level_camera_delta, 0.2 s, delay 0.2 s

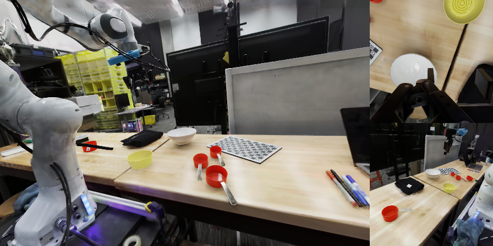R -199 17 781, 13 99 8, -98 11 18, 58. Camera 339, -3 23 97, 99 13 0

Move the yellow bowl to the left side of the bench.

R518564474498487513484
